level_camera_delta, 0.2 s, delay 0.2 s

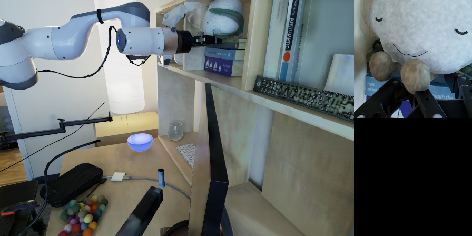R 140 11 836, 90 0 44, 43 -12 -89, 40. Camera 611, 0 35 94, 100 0 0

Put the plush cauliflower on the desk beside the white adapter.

R480502499500500500501
